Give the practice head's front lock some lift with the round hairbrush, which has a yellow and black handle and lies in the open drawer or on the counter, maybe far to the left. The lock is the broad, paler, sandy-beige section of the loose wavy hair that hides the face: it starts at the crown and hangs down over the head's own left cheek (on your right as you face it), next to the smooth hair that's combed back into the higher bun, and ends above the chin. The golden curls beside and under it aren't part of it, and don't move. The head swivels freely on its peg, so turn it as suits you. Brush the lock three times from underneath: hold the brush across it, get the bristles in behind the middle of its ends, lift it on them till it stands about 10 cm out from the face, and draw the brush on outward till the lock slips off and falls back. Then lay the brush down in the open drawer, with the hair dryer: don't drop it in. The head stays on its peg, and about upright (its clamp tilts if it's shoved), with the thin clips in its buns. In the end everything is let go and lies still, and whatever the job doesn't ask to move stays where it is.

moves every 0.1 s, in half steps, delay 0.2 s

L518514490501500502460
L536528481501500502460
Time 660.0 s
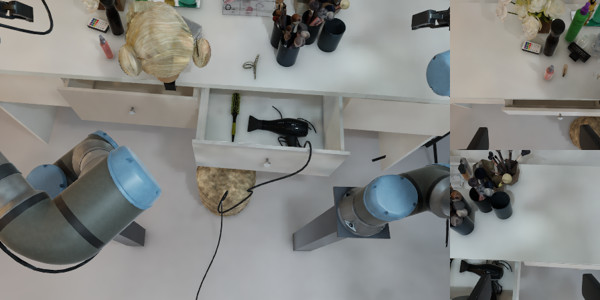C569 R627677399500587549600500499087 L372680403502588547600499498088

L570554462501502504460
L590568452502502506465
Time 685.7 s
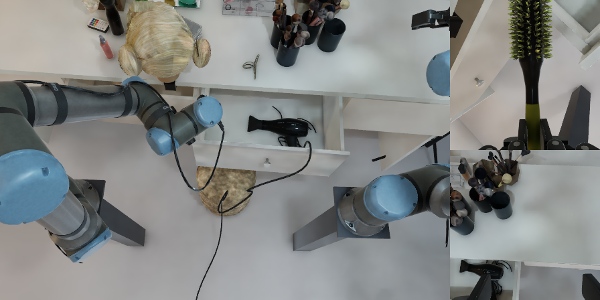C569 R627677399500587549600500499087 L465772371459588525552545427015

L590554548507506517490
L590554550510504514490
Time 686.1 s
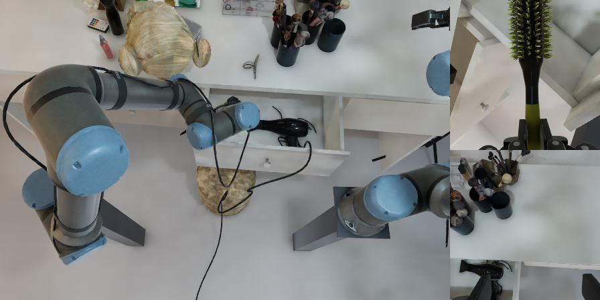C569 R627677399500587549600500499087 L483782380451582530544553427015

L579566556517488501490
L575570555518484497490
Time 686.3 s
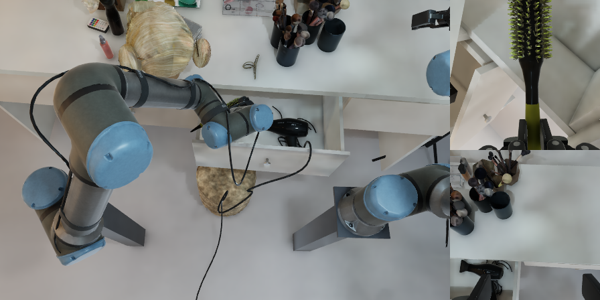C569 R627677399500587549600500499087 L491787385449579533543557430015

L566584547520478490490
L560592541523472485490
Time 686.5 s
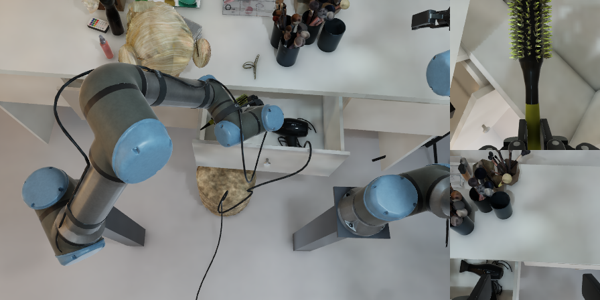C569 R627677399500587549600500499087 L497793390448578535547560435015

L546606530520464477490
L538610522519460473490
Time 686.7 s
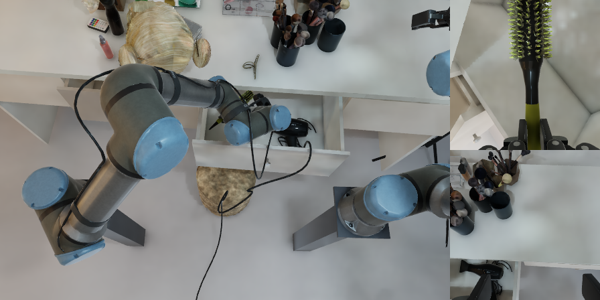C569 R627677399500587549600500499087 L503801394449578537554562443015

L525612513514458469490
L519612507512456469490
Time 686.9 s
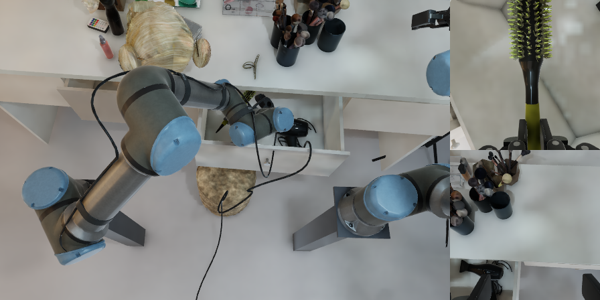C569 R627677399500587549600500499087 L507810396451580535566560455015

L513608502503454468490
L511606501499454469490
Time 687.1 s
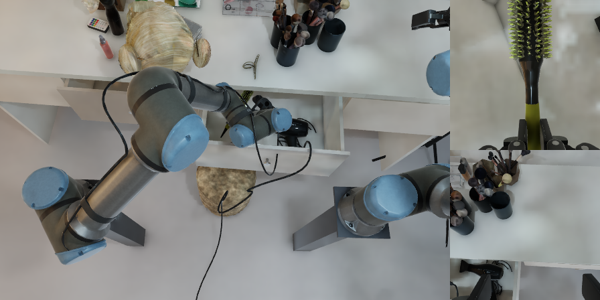C569 R627677399500587549600500499087 L509820397455583532577555467015

L506590500494458473490
L504580499493462477490
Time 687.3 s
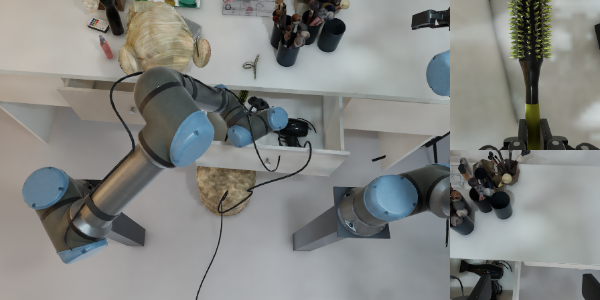C569 R627677399500587549600500499087 L510829397459588526586546479015

L501562498490468482490
L501556498491472484490
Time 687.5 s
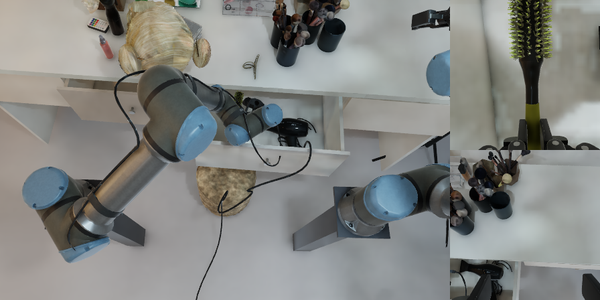C569 R627677399500587549600500499087 L510837397463591519591539489015

L501544498490480486490
L501538496492482488490
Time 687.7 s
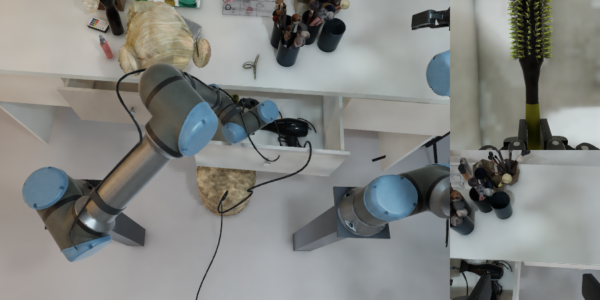C569 R627677399500587549600500499087 L511842397467593513594534496015

L499530496493486492490
L498526494494488495490
